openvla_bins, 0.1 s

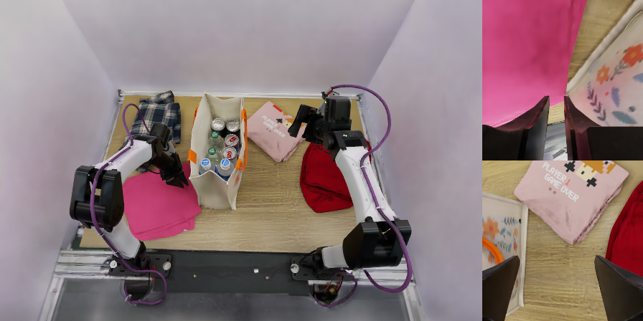R 205 -97 873, -20 -35 92, 94 21 28, 84. L -215 83 979, 34 43 84, 88 -46 -13, 18. Camera 957, 0 -47 -88

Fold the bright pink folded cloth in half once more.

128 128 128 128 128 128 255 129 129 130 128 127 129 52
